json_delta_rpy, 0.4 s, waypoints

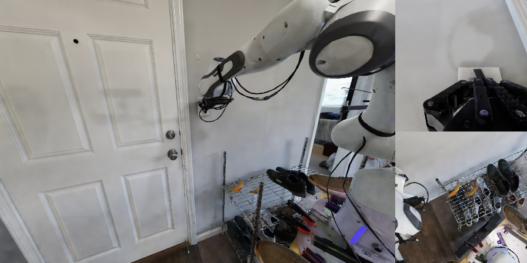R 728 83 419, 62 -20 -76, 30 95 -1, 0. Camera 52 611 516, 80 -54 -27, -57 -82 -4

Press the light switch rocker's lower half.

{"arm": {"position": {"x": -27.4, "y": 43.8, "z": -2.8}, "rotation": {"roll": 0.1, "pitch": -1.4, "yaw": 0.8}, "grip": 0.46}}
